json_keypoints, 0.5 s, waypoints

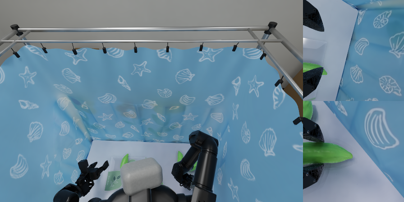R 176 -352 34, 1 -48 -88, -70 63 -34, 47. L 337 318 202, 77 -16 -62, -1 -97 23, 79. Camera -47 -55 1313, 64 -2 -77, -6 -100 -3
{"right": {"points": [175.1, -295.4, 140.1, 199.1, -373.3, 46.0, 152.7, -331.5, 23.0]}, "left": {"points": [244.6, 336.7, 277.3, 335.8, 269.7, 213.7, 337.3, 366.0, 191.2]}}

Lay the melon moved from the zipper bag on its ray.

{"right": {"points": [175.2, -294.7, 133.7, 191.8, -365.9, 35.8, 160.2, -337.4, 20.2]}, "left": {"points": [244.6, 336.3, 277.3, 335.9, 268.9, 213.9, 337.2, 366.5, 191.1]}}
